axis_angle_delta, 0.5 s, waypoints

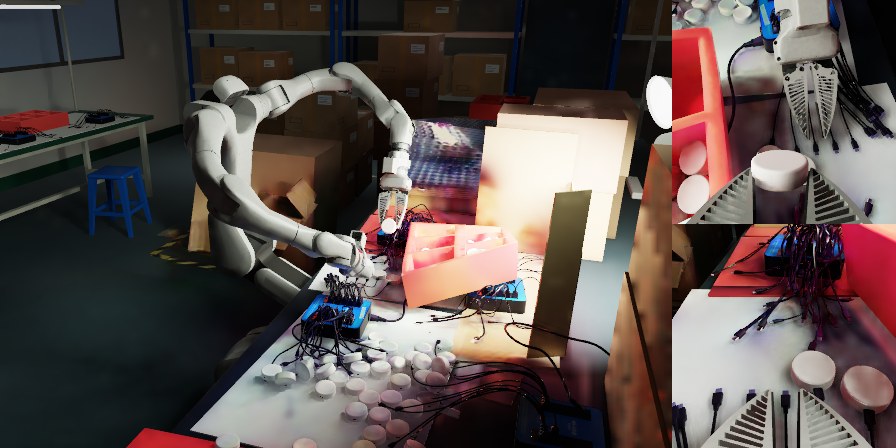R 449 11 32, -3 82 -57, 100 4 0, 20. L 500 108 182, 3 -50 -87, -99 7 -8, 43. Camera 952 -1672 845, -32 88 -34, 94 34 0

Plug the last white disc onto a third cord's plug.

right position: 0.0 0.0 0.0; rotation: 0.53 -0.39 0.75 0.1
left position: -7.5 -1.1 -10.3; rotation: -0.68 0.32 -0.66 22.5; gripper: 0.0
